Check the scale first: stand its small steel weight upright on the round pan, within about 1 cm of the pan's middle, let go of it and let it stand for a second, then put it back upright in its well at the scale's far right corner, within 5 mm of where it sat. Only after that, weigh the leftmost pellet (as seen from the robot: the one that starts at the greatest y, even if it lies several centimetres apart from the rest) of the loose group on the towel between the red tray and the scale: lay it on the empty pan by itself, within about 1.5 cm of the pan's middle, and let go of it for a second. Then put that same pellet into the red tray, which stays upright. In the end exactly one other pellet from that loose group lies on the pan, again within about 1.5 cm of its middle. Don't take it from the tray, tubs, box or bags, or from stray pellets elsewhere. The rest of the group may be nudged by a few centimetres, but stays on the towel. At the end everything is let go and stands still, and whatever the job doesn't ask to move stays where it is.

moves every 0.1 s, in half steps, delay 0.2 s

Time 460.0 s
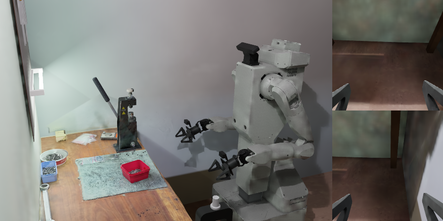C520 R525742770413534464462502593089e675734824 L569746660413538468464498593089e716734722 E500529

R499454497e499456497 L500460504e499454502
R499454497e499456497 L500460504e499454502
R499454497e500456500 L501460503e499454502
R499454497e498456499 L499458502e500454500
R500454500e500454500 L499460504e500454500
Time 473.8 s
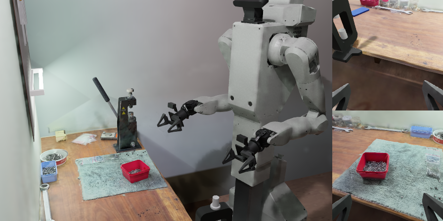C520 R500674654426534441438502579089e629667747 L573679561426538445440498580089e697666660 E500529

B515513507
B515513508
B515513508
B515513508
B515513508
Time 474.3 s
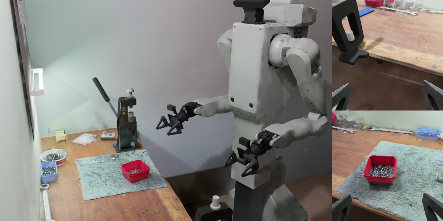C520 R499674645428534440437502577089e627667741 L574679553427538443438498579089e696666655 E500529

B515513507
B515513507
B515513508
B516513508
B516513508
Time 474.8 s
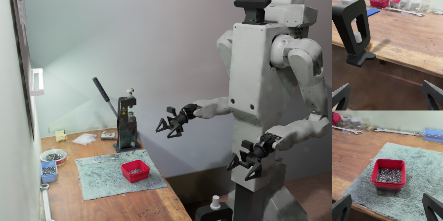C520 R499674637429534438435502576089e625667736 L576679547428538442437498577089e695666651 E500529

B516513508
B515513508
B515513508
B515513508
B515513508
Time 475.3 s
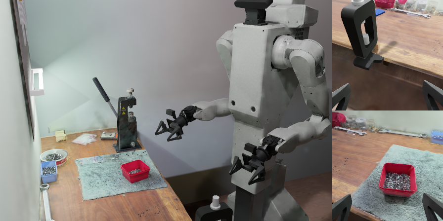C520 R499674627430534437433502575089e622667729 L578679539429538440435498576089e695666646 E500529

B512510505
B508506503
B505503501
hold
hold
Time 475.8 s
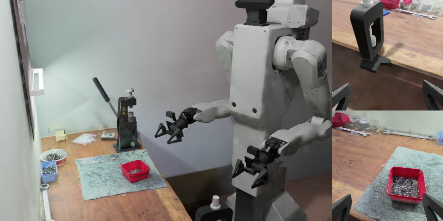C520 R499674620431534436432502573089e620667723 L579679533430538439434498575089e694666642 E498531

E209604
E209604
E246560
E319511
E390501
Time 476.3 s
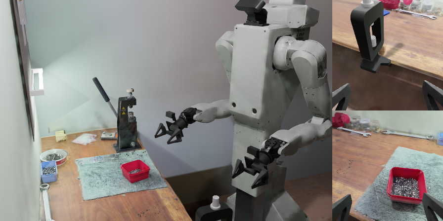C520 R498674620431534436432502573089e620667723 L579679532430538439434498575089e694666642 E475548

E462500
hold
hold
R502502514504496501460
R501504527508492500460
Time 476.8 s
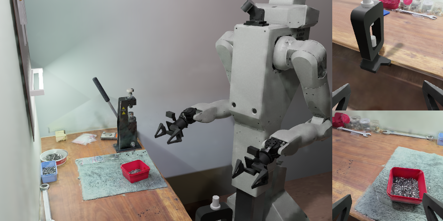C520 R498674620431534436432502573089e620666724 L579679532430538439434498575089e694666642 E442550

R499510552516488499460
R500518571521484500480
R502524587527478500500
R505518561518484499500
R504518570521482500500
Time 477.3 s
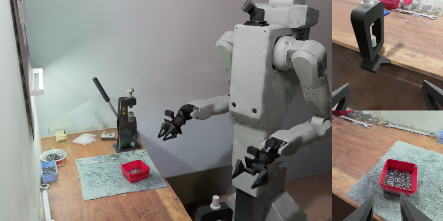C520 R498677630437540433425494566033e616663735 L579679532430538439434498575089e694666642 E442550

R507524590527476499500
R502530616535472500500
R496534628540470501500
R502536622539466499500e451408610
R494534624539466499500
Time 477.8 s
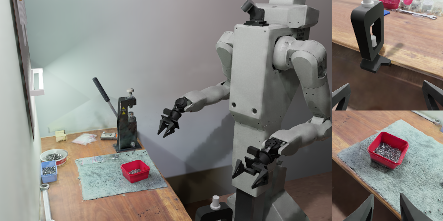C520 R498682651450555433415482549033e607651759 L579679532430538439434498575089e694666642 E442550

R485534627539472499500
R485532615537470498500
R483528613535470498500e474446539
R475526615535470500500e482464524
R470524611532474501500
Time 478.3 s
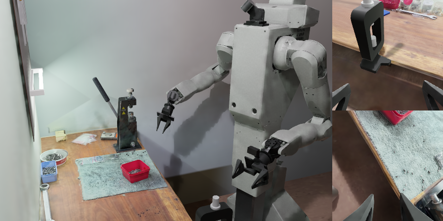C520 R495689681469576443405472515033e594630780 L579679532430538439434498575089e694666642 E442550

R471526608533472499500
R463522617537470498500e463470517
R457518612535472498500e472490504
R455516605532474501500
R457518604531472499500
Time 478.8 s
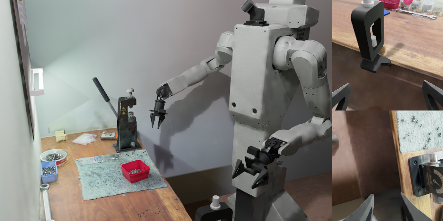C520 R487696710482591462405473481033e586621786 L579679532430538439434498575089e694666642 E442550

R451514606534470501500e457486504
R438512601534472501500e451496495
R431514591533474499500
R410508572527482499500
R391498555520490498500e409514472
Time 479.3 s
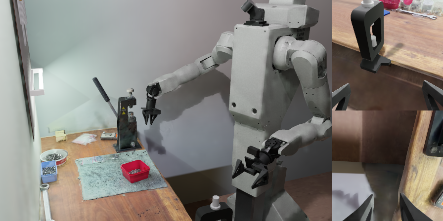C520 R476701736489598486414484452033e577619787 L579679532430538439434498575089e694666642 E442550

R377490527507510494500e408548450
R367492507495528491500e398556434
R355496490492538486500e370544423
R351488483492540488500e363528423
R351476474491538490500e364516425
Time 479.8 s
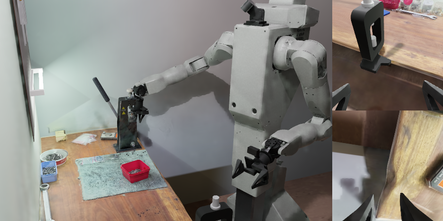C520 R459703745493600497415492449033e562621783 L579679532430538439434498575089e694666642 E442550

R356472469491538490500e366510426
R366472470491536490500e374504426
R377474469493534490500e383502426
R381472470493534492500e389498426
R399470473494528493500e407496437
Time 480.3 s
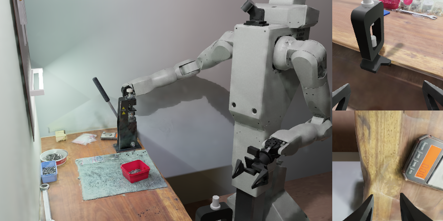C520 R442704743499600494407497465033e545625773 L579679532430538439434498575089e694666642 E442550

R389470468492532494500e399496423
R377468463491536492500e387498404
R376470461491536490500e384498394
R373470458491538490500e380498379
R376472459491538490500e381494376
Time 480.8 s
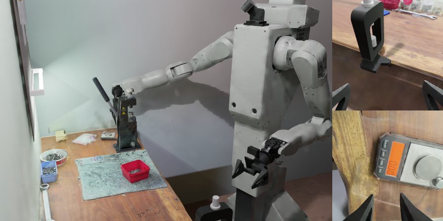C520 R429703739502600491403500478033e532626763 L579679532430538439434498575089e694666642 E442550

R380474458491536490500e382492372
R391482463491532492500e392490379
R405490465492528494500e403490387
R420500469494522493500e417492399
R436508473494518495500e431494412
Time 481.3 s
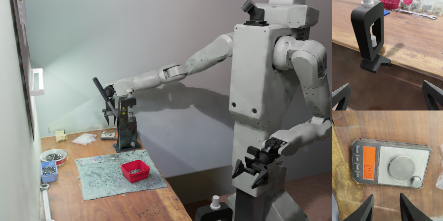C520 R418703736504599488401503488033e522627753 L579679532430538439434498575089e694666642 E442550

R452514477495514497500e445496426
R465516481497510497500e460498441
R477508484498506499500e474496462
R486498487
R494494493
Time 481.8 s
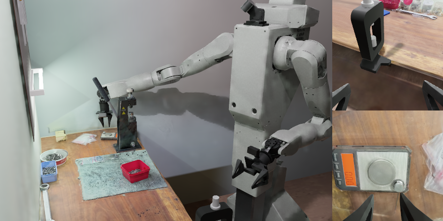C520 R410706734506599486400506497033e513627742 L579679532430538439434498575089e694666642 E442550

hold
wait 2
R496508507
R489516513
R486522517
R483522507
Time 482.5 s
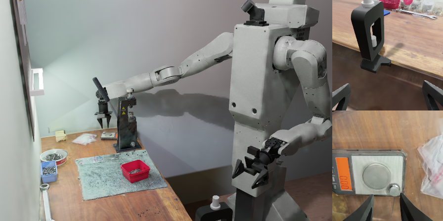C520 R409706733506599486400506497033e511627740 L579679532430538439434498575089e694666642 E442550

R487518499
R493512496
R496510495
R499512496
R499514498
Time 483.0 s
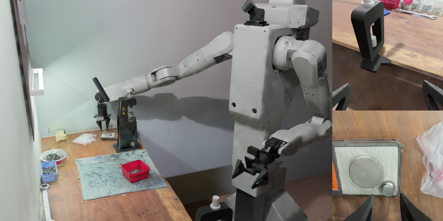C520 R407713737506599486400506498033e506626731 L579679532430538439434498575089e694666642 E442550

R499512496
R498504492
R498498492
R499498496
hold
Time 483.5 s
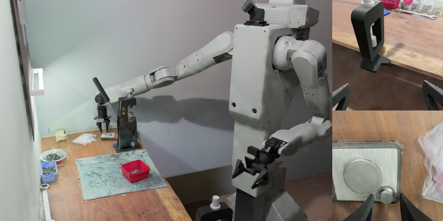C520 R406716737506599486400506498033e504626727 L579679532430538439434498575089e694666642 E442550

R499496498
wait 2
R500498500500500500495
R500498500500500500495
R502498499500500500492
R501498498500500500492
R500496500500500500492
R501498504500500500492
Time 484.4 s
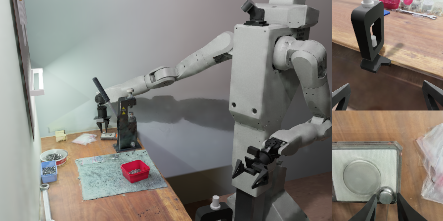C520 R406715736506599485400505498024e504626727 L579679532430538439434498575089e694666642 E442550

R501498502500500500492
R500496500500500500493
R500496500500500500495
R501498502500500500495
R501486502500500500506
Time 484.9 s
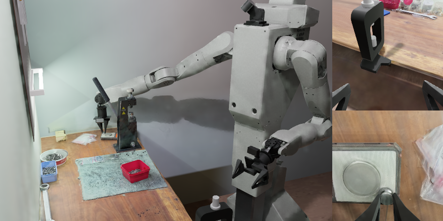C520 R406715736505599485400505498016e505626728 L579679532430538439434498575089e694666642 E442550

R500472500
R509474495
R512478499
R524484495
R523490493
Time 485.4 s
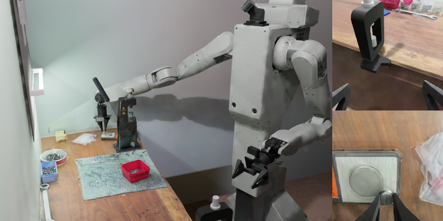C520 R407712734505599484400505498016e508628732 L579679532430538439434498575089e694666642 E442550

R526498490
R528500488
R520502490
R514508498
R506510500
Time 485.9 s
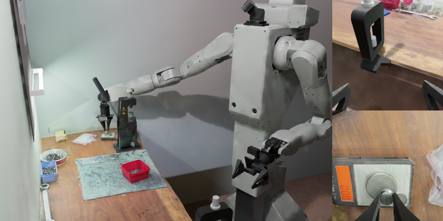C520 R412711731505599485400505497016e514630741 L579679532430538439434498575089e694666642 E442550

R501510498
R498510499
R499510496
R498504492
R498498494
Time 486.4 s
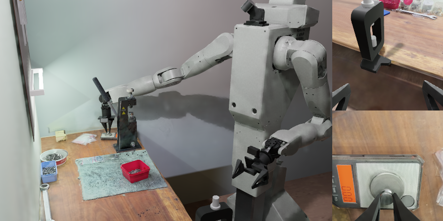C520 R414714732506599486400506498016e515630741 L579679532430538439434498575089e694666642 E442550

R499498496
R499498496
R499498496
R499498496
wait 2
R499498498500500500518
R500498500500500500518
R500498500500500500512
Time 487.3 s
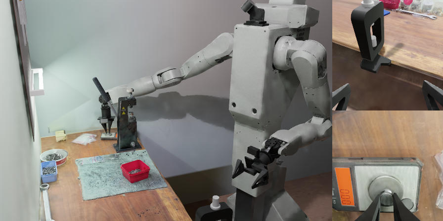C520 R413714731506599485400505498019e515631741 L579679532430538439434498575089e694666642 E442550

hold
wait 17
R500498500500500500495
R500496500500500500495
R500496500500500500492
R500498500500500500492
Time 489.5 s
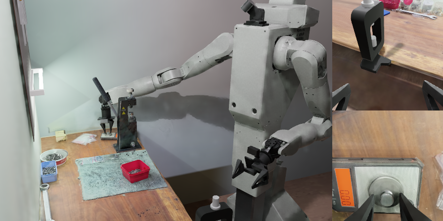C520 R413714731506599485400505498030e515631740 L579679532430538439434498575089e694666642 E442550

R502498499500500500492
R500498500500500500492
R501498502500500500492
R500496500500500500493
R500498500500500500495
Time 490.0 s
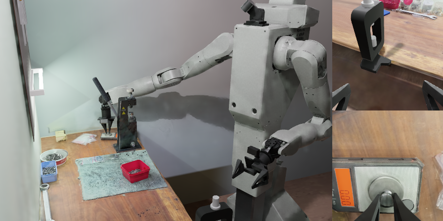C520 R413714731506599485400505498017e515631740 L579679532430538439434498575089e694666642 E442550

R500498500500500500495
R498482501500500500506
R495468504
R481474512
R478482519
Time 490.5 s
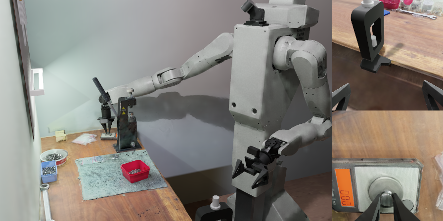C520 R413713731506599485400505497017e514631740 L579679532430538439434498575089e694666642 E442550

R472488518
R475490507
R475494507
R480500504
R487508498
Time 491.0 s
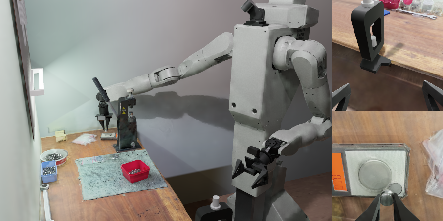C520 R409711736506599486400506498017e510628736 L579679532430538439434498575089e694666642 E442550

R494512493
R498512494
R501512496
R501510496
R501512496
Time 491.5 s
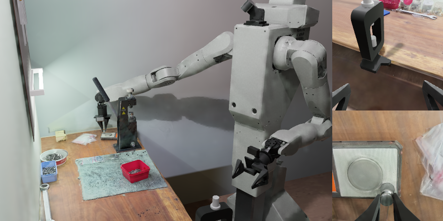C520 R407713736505599486400505498017e506627730 L579679532430538439434498575089e694666642 E442550

R499506496
R498500494
R499498496
hold
hold
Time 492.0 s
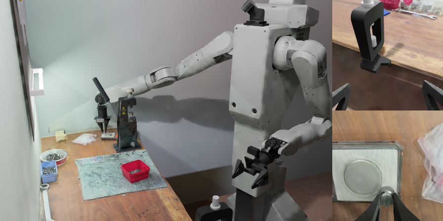C520 R406715736505599485400505498017e505626728 L579679532430538439434498575089e694666642 E442550

R499498496
hold
hold
hold
hold
R502498499500500500514
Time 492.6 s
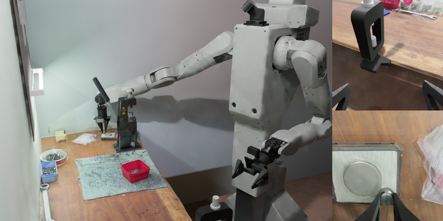C520 R406716736506599485400505498017e505626728 L579679532430538439434498575089e694666642 E442550

R500498500500500500512
R501498502500500500508
R499494498
hold
R501496502
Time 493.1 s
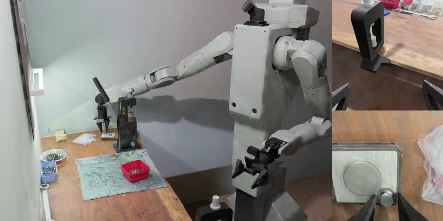C520 R406716736505599485400505498028e505627728 L579679532430538439434498575089e694666642 E442550

R501484504501496502500
R499466502501492504500
R505460509504490505500
R505462517506494505500
R511462518506492505500
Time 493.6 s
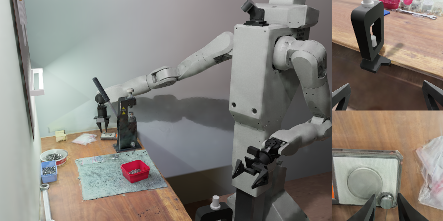C520 R406713734504599485400503493028e507627732 L579679532430538439434498575089e694666642 E442550

R511470509503492503500
R520482511503492503500
R525486514503494503500
R532488518506492505500
R532490518506492505500
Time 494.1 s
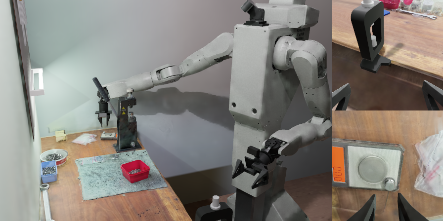C520 R408706735501599487401499488028e513627743 L579679532430538439434498575089e694666642 E442550

R534494517505492503500
R534496517505492503500
R534500517503492503500
R534500515503492503500
R536502517505490503500
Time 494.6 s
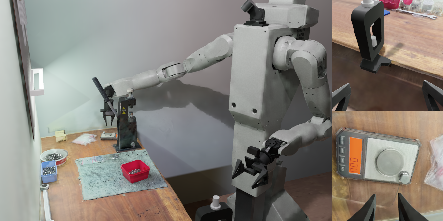C520 R414704738498599489402496482028e521625755 L579679532430538439434498575089e694666642 E442550

R535502515505490503500
R537500514504490505500
R537500512504492505500
R541502513503490503500
R546504516505490503500
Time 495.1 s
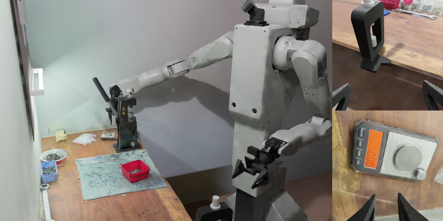C520 R421704741493599491404491475028e528622764 L579679532430538439434498575089e694666642 E442550

R547506518505490503500
R549504517504488505500
R578510523505482509500
R604512530507476510500
R634512526510468514500e643502563
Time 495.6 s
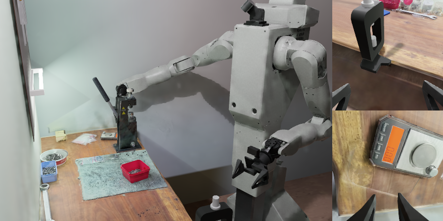C520 R428702744488599492407486467028e537619772 L579679532430538439434498575089e694666642 E442550

R659508523512462519500e676510562
R677508501510462520500e694520552
R691508482509464518500e705524541
R685504449506474513500e687534519
R670498418505484509500e664544498
